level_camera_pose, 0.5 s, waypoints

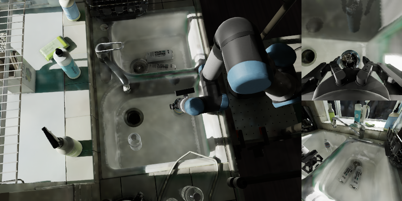R 163 1257 383, -8 94 33, 98 0 21, 75. Camera 1309, 0 95 30, 100 0 0
R541814346492594533598500521075

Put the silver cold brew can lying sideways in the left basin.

R537777352496596529591491541075
